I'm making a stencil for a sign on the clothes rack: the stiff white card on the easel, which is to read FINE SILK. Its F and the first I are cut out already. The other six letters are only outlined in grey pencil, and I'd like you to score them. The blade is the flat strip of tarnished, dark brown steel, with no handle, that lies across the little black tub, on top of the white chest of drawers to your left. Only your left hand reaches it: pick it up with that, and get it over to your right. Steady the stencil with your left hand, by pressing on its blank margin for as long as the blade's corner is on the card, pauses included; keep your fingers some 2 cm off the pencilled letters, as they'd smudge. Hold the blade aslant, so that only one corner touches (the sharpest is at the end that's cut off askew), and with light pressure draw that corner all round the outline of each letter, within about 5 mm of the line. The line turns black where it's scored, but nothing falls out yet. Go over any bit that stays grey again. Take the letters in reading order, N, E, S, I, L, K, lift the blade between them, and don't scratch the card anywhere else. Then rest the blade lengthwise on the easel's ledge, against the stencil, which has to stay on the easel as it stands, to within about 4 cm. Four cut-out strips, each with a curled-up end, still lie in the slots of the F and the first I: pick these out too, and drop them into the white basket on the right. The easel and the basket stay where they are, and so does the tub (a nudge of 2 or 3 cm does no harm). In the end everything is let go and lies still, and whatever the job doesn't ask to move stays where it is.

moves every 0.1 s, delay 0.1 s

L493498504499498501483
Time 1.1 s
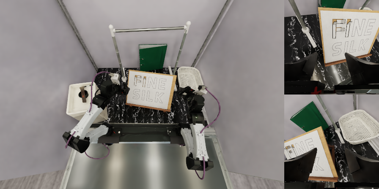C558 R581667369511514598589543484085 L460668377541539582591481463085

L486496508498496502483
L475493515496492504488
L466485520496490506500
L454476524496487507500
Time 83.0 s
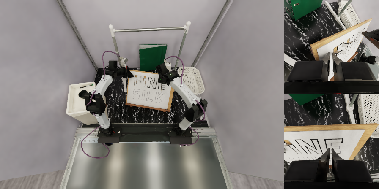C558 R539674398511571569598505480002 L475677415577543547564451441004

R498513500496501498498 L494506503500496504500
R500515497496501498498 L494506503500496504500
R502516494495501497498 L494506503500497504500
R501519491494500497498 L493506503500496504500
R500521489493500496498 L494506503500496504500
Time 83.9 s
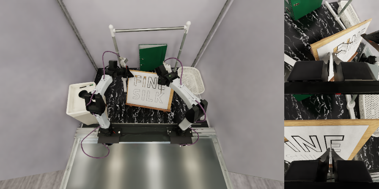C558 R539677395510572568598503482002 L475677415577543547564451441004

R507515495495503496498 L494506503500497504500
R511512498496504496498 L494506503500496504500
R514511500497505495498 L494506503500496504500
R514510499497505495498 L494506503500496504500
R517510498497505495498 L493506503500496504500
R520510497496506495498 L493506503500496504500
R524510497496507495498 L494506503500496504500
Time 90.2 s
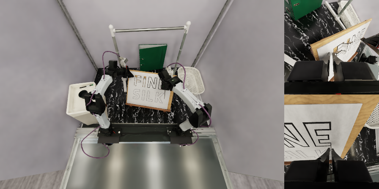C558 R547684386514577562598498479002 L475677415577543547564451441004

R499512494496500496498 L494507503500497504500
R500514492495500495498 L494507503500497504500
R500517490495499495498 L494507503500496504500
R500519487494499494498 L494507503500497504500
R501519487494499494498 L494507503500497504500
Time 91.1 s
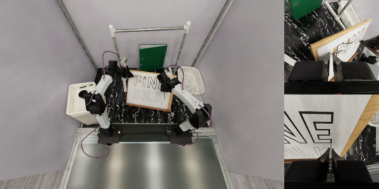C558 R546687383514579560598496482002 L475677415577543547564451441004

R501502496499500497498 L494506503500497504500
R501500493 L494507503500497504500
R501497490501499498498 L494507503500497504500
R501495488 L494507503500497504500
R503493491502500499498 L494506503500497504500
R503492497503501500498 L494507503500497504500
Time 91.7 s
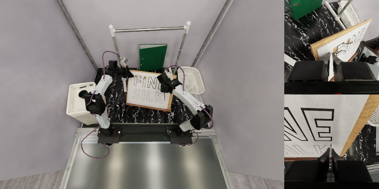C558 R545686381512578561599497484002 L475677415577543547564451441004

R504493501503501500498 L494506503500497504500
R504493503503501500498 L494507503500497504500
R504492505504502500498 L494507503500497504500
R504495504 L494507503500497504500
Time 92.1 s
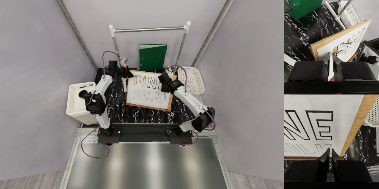C558 R545683381510576564599500484002 L475677415577543547564451441004

R503498503 L494506503500496504500
R503499502 L494507503500497504500
R503500502 L494507503500497504500
R503500501 L494507503500497504500
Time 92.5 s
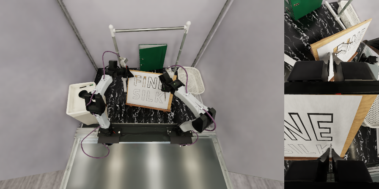C558 R545682381510575566599501484002 L475677415577543547564451441004

R503500501 L494507503500497504500
R503500501 L494507503500497504500
R504500502 L494507503500497504500
R503500501 L494507503500497504500
L494507503500497504500
L494507503500496504500
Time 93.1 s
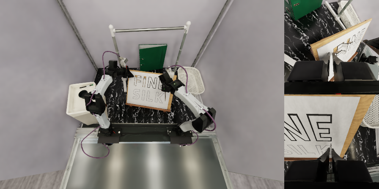C558 R546682381511574566599500483002 L475677415577543547564451441004

L494507503500497504500
L494507503500497504500
L494507503500496504500
R493501499499500501498 L494507503500496504500
R486500498499500502498 L494507503500497504500
R475499496500500504498 L494507503500497504500
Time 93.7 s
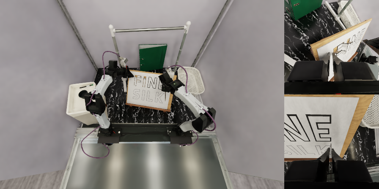C558 R546682382512574566598500482002 L475677415577543547564451441004

R463496493501500506498 L494507503500496504500
R450496491502501508498 L494507503500497504500
R443497492502503509498 L494507503500497504500
R439501494502506509498 L494507503500496504500
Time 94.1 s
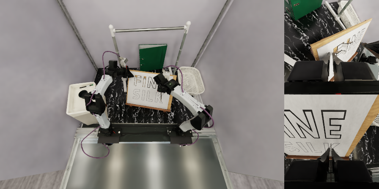C558 R535681380507574567599504484002 L475677415577543547564451441004

R439504496501509509498 L494507503500497504500
R441507499501512508498 L494507503500497504500
R442509501502513508498 L494507503500497504500
R444513504503515508498 L494507503500496504500
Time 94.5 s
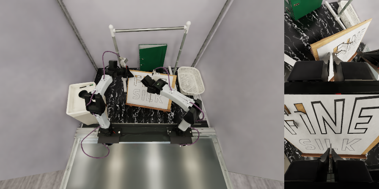C558 R514683380505574567597512480002 L475677415577543547564451441004

R446516505503516508498 L494507503500496504500
R456515506503515508498 L494507503500497504500
R465513505503513507498 L494507504500496504500
R477509503503511505498 L494507503500496504500
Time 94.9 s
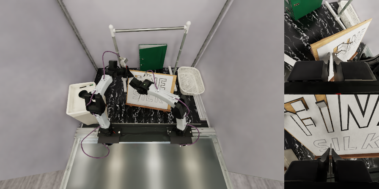C558 R496688383507573568593520469002 L475677415577543547564451441004

R483504502503509504498 L494507503500497504500
R487502500503506502498 L494507503500496504500
R491503498502505501498 L493507504500496504500
R495502497501503500498 L494507503500497504500
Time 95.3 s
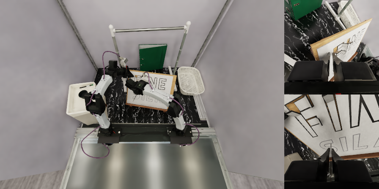C558 R490690385509571569589526462002 L475677415577543547564451441004

R498501496 L494507503500496504500
R500500496 L494507503500497504500
R500500496 L494507503500497504500
R500500496 L494507503500496504500
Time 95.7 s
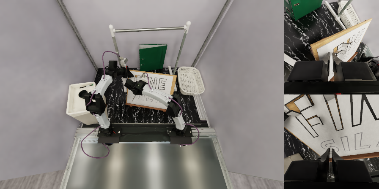C558 R489691385510571570588527460002 L475677415577543547564451441004

R500500496 L494507503500497504500
R500500496 L494507503500497504500
R500501497 L494507503500496504500
L494507503500497504500
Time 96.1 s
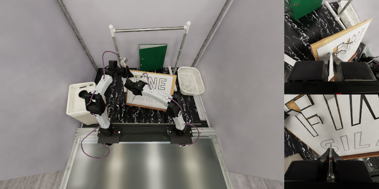C558 R489691384510571570588526460002 L475677415577543547564451441004

L494507503500497504500
L494507503500497504500
L494507503500497504500
L494507503500497504500
R499496499502502499498 L494507503500497504500
R497492498504505499498 L494507503500496504500
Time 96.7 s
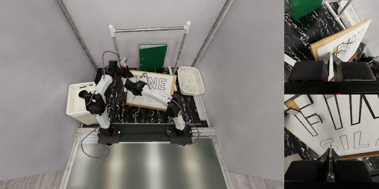C558 R489691384511571570588526460002 L475677415577543547564451441004

R497492498505505499498 L494507503500497504500
R502496499502503499498 L494507503500497504500
R509501501499501500498 L494507503500497504500
R511503504 L494507503500497504500
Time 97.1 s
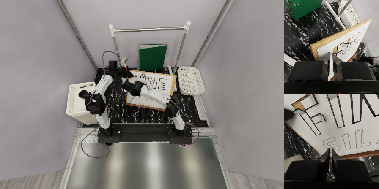C558 R487689383513568572587527459002 L475677415577543547564451441004

R512503504497500501498 L494507503500497504500
R510500504498499502498 L494507503500497504500
R507496503498499503498 L494507503500497504500
R505494500498497504498 L494507504500496504500
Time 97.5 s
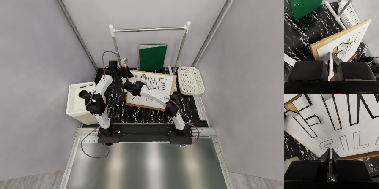C558 R490692384516569571587524457002 L475677415577543547564451441004

R503492499498496504498 L494507503500497504500
R503492498498496504498 L494507503500497504500
R501491497498497504498 L494507503500497504500
R501492497498497504498 L494507504500497504500
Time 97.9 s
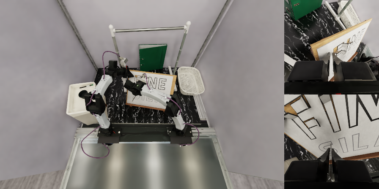C558 R491692385515569571587524458002 L475677415577543547564451441004

R501493497498498504498 L494507504500497504500
R501494501498499503498 L494507503500497504500
R499496505499500503498 L494507503500497504500
R499499508500502502498 L494507503500497504500
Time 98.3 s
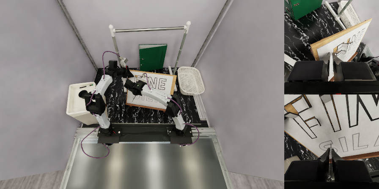C558 R491691385514570570587525458002 L475677415577543547564451441004

R498501509 L494507504500497504500
R496503508500502501498 L494507503500497504500
R497509508 L494507504500497504500
R498512508498502498498 L494507504500496504500
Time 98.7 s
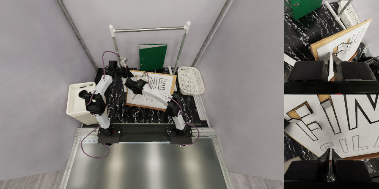C558 R491690387514569571586526457002 L475677415577543547564451441004

R501515509498502497498 L494507504500497504500
R502516510499503496498 L494507504500497504500
R500515505499501497498 L494507503500497504500
R495513501 L494507504500497504500
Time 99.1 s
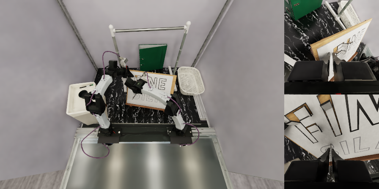C558 R491691388515570570586526456002 L475677415577543547564451441004

R492514499499499498498 L494507503500497504500
R490514498 L494507504500497504500
R487514500500499498498 L494507504500497504500
R483514501500498499498 L494507504500496504500
R482513502 L494507504500497504500
R482511504501499500498 L494507504500497504500
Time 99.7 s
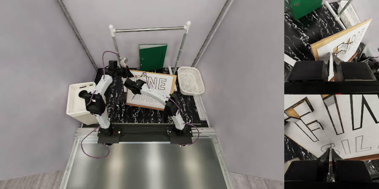C558 R489692388514570570587525457002 L475677415577543547564451441004

R482511505 L494507504500497504500
R482511505501499501498 L494507504500497504500
R482511505 L494507504500497504500
R484511504 L494507504500497504500
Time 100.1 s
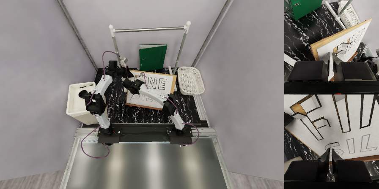C558 R485692389512569571587527459002 L475677415577543547564451441004

R483512503501499500498 L494507504500497504500
R484515500500499500498 L494507504500497504500
R484517499499498500498 L494507504500497504500
R482517499 L494507504500497504500
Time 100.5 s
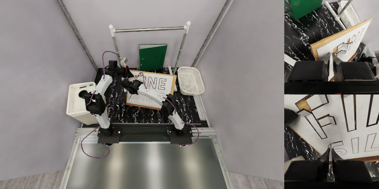C558 R482692389511569572587529460002 L475677415577543547564451441004

R481517499499498500498 L494507504500497504500
R483516500 L494507504500497504500
R485518498 L494507504500497504500
R486519497498498499498 L494507504500497504500
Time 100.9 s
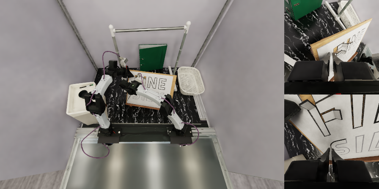C558 R479694389509569572588529461002 L475677415577543547564451441004

R486521495497498499498 L494507504500497504500
R485523494497498498498 L494507504500497504500
R485523493497497498498 L494507504500497504500
R487522495497498499498 L494507504500497504500
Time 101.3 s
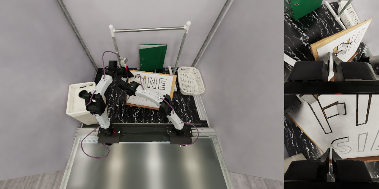C558 R476695387508569572588529463002 L475677415577543547564451441004

R493522495496499497498 L494507504500497504500
R498523495496499496498 L494507504500497504500
R502525494495499495498 L494507504500497504500
R505527493495500493498 L494507504500497504500
R507529492494500492498 L494507504500497504500
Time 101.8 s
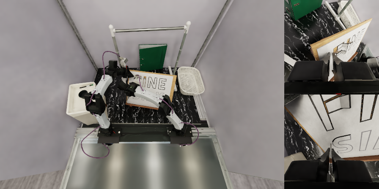C558 R475697386507569572589528464002 L475677415577543547564451441004

R507529492494500492498 L494507504500497504500
R507530490494499491498 L494507504500497504500
R506533487493499491498 L494507504500497504500
R506534486493498490498 L494507504500497504500
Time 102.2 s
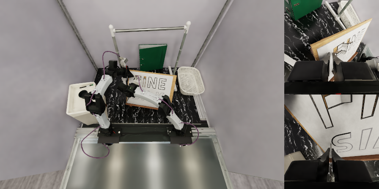C558 R475698385508570571590526465002 L475677415577543547564451441004

R507531489494499491498 L494507504500497504500
R508524492495500493498 L494507504500497504500
R508518495496500494498 L494507504500497504500
R508511497496501496498 L494507503500497504500
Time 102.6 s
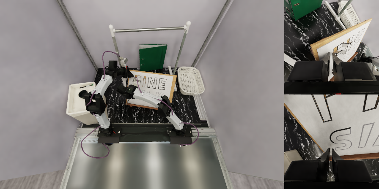C558 R474701382508571570591523466002 L475677415577543547564451441004

R508507498497501497498 L494507503500497504500
R510510495496500496498 L494507503500497504500
R511512492496500495498 L494507504500497504500
R513514490495500494498 L494507504500497504500
R513515489495500493498 L494507503500497504500
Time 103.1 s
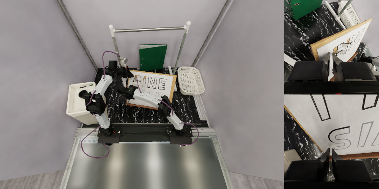C558 R475701381509571569592522466002 L475677415577543547564451441004

R512514491496500494498 L494507503500497504500
R514512496497501494498 L494507503500497504500
R515510500498502494498 L494507503500497504500
R515507505499503495498 L494507503500497504500
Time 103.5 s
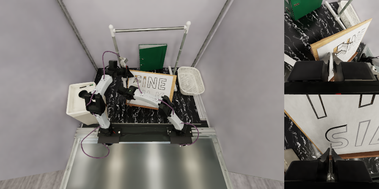C558 R476702380510572569592520466002 L475677415577543547564451441004

R516506507500503495498 L494507503500497504500
R517506508500504495498 L494507503500497504500
R520506506499504494498 L494507503500497504500
R524507504499504493498 L494507503500497504500
R527508502499504492498 L494507503500497504500
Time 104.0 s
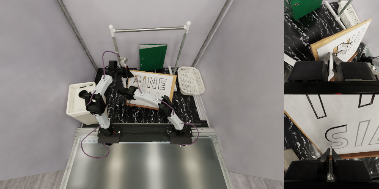C558 R477703380510572569592520466002 L475677415577543547564451441004

R530509501498504492498 L494507503500497504500
R526508503499504492498 L494507503500497504500
R525506504499504493498 L494507503500497504500
R525504505499504493498 L494507503500497504500
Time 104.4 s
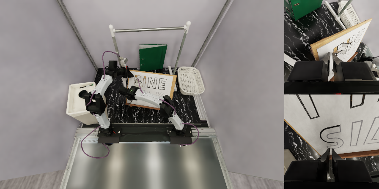C558 R480703379512573567592517465002 L475677415577543547564451441004

R526504505499504493498 L494507504500497504500
R521504503500503493498 L494507504500497504500
R516506500500502493498 L494507504500497504500
R512507497500501493498 L494507504500497504500
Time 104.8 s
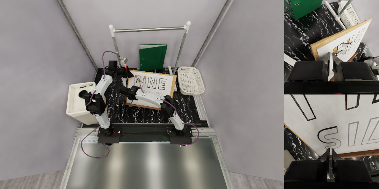C558 R482703378512573567592517465002 L475677415577543547564451441004

R511507497500500493498 L494507504500497504500
R514508495500500492498 L494507504500497504500
R519509495499501491498 L494507504500497504500
R519509495499501492498 L494507504500497504500
R515511496499501492498 L494507504500497504500
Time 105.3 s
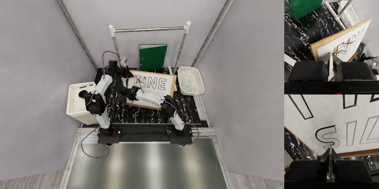C558 R483704377513574566592515465002 L475677415577543547564451441004

R512514496498501492498 L494507503500497504500
R509517496497500492498 L494507504500497504500
R508520495496500492498 L494507504500497504500
R508521495496500492498 L494507504500497504500
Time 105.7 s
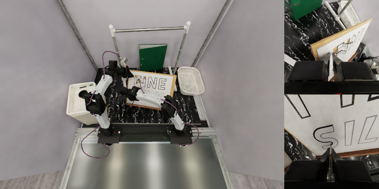C558 R484704377514574566593514465002 L475677415577543547564451441004

R507523493496499491498 L494507504500497504500
R506526490496499491498 L494507504500497504500
R506527489496498491498 L494507504500497504500
R503523491497499492498 L494507504500497504500
R500518496498499495498 L494507504500497504500
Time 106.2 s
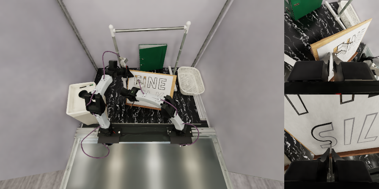C558 R484705375515574565593512466002 L475677415577543547564451441004

R497512501499500497498 L494507504500497504500
R494510503500500499498 L494507503500497504500
R492507504500500500498 L494507503500497504500
R492507504 L494507503500497504500
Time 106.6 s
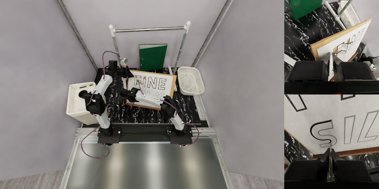C558 R484706375515574565593511466002 L475677415577543547564451441004

R489509503 L494507504500497504500
R487511501500499499498 L494507504500497504500
R488512500 L494507504500497504500
R487512500500499499498 L494507503500497504500
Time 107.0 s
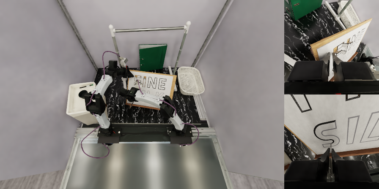C558 R482706376514574566593513466002 L475677415577543547564451441004

R486512501501499499498 L494507503500497504500
R485511502501499500498 L494507504500497504500
R484510503 L494507504500497504500
R483509504502499501498 L494507504500497504500
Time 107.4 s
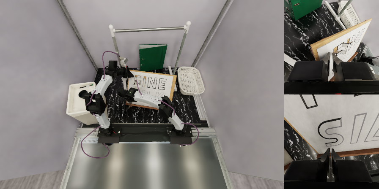C558 R479706376512574566594514467002 L475677415577543547564451441004

R483509504 L494507504500497504500
R485510504502499500498 L494507504500497504500
R486509504 L494507504500497504500
R492513501501500498498 L494507504500497504500
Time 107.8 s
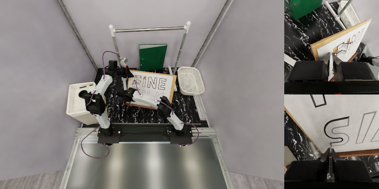C558 R475706377510573567593517468002 L475677415577543547564451441004

R498516499499500496498 L494507504500497504500
R502518497498500495498 L494507504500497504500
R505521496498500493498 L494507504500497504500
R507524494497500492498 L494507504500497504500
R508525494497500492498 L494507504500497504500
R507527491496499491498 L494507504500497504500
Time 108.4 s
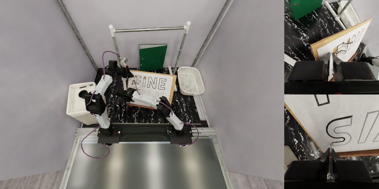C558 R474706376509573567593517469002 L475677415577543547564451441004

R507528490496499491498 L494507504500497504500
R506529489496499491498 L494507504500497504500
R506530488496498490498 L494507504500497504500
R506529489496499491498 L494507504500497504500
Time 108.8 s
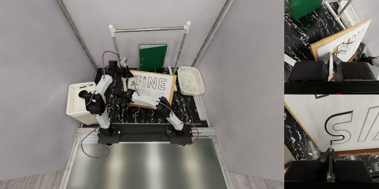C558 R474708375510574567594515470002 L475677415577543547564451441004

R505528491497499491498 L494507504500497504500
R505521493498499493498 L494507504500497504500
R504516494498500494498 L494507504500497504500
R504511495499500496498 L494507504500497504500
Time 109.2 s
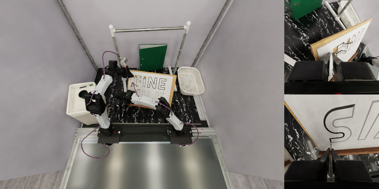C558 R473710373510574566595513471002 L475677415577543547564451441004

R504506496499500497498 L494507504500497504500
R502502496500500498498 L494507504500497504500
R502498496500500499498 L494507504500497504500
R502498496 L494507504500497504500
R502495493 L494507504500497504500
R502493491500499500498 L494507504500497504500
R501490489501498500498 L494507504500497504500
R501487492501499501498 L494507504500497504500
R502485496501499502498 L494507504500497504500
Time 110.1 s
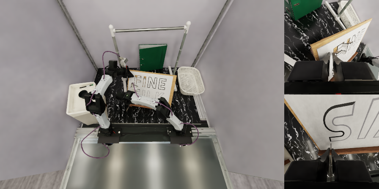C558 R473709372510574566595513472002 L475677415577543547564451441004

R503485501502500502498 L494507504500497504500
R504484504502500503498 L494507504500497504500
R505485505502500503498 L494507504500497504500
R504488504 L494507504500497504500
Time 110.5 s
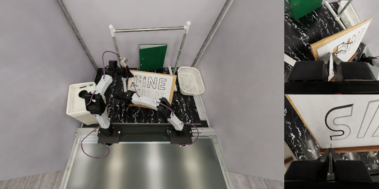C558 R473706371508574567595515473002 L475677415577543547564451441004

R503492503 L494507503500497504500
R502495502 L494507504500497504500
R502497501 L494507504500497504500
R502498501 L494507503500497504500
